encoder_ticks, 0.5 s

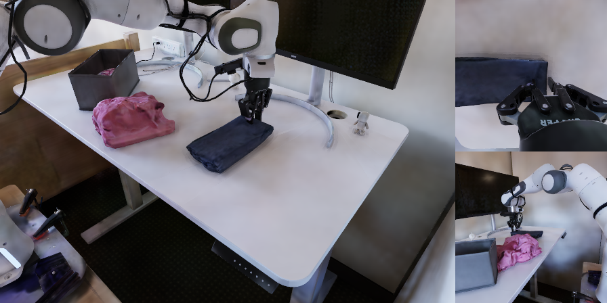R joints -16 40 -8 -72 6 111 68, 686 -268 35, -1 1 -100, 100 -2 -1, 38. Camera 5 -729 498, 63 52 -58, 64 -77 0
1865,2499,1958,1226,2116,3309,2827,38

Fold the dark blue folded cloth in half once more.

1862,2514,1960,1237,2118,3321,2819,0
